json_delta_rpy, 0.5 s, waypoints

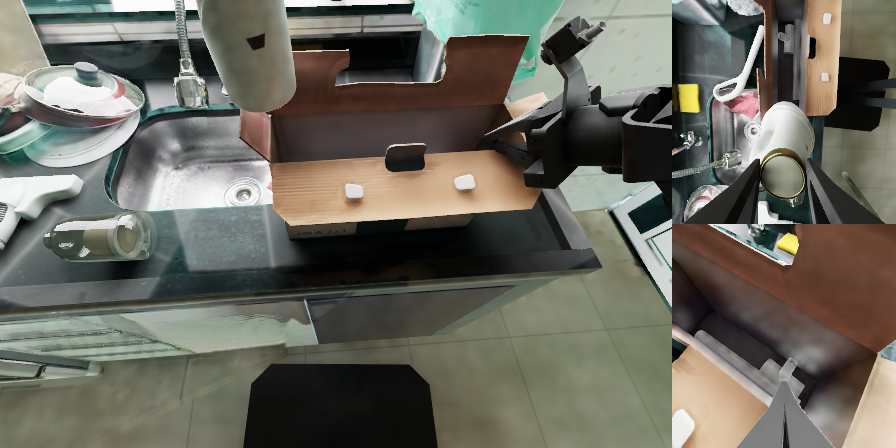R 494 -173 218, 59 48 -65, 65 -76 2, 0. L 501 111 469, 7 -30 -95, -99 -11 -4, 35. Base. Camera 217 25 491, 49 0 -87, 1 -100 1

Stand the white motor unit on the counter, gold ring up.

{"right": {"position": {"x": -0.6, "y": -2.0, "z": -4.6}, "rotation": {"roll": -0.3, "pitch": 1.1, "yaw": -0.4}}, "left": {"position": {"x": -14.6, "y": 55.1, "z": 1.0}, "rotation": {"roll": -1.4, "pitch": -2.3, "yaw": 0.8}, "grip": 0.00}, "base": {"forward": -0.1, "left": 0.0, "turn_left": 0.0}}
